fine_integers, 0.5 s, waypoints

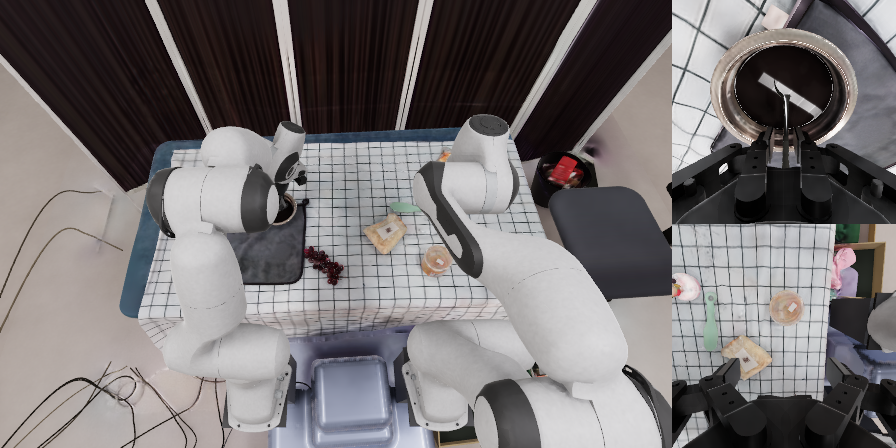R 327 -248 301, -1 1 -100, -100 -2 1, 85. L 500 249 63, -26 33 -91, -79 -61 1, 22. Camera -141 20 1128, 48 0 -88, -1 -100 -1
32721,-24833,30087,22391,-22024,-288,8497,49957,24861,6278,-25970,12828,5806,2165

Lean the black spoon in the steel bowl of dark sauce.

32716,-24835,30082,22389,-22023,-290,8500,50914,23506,14278,-25985,12838,5820,6374
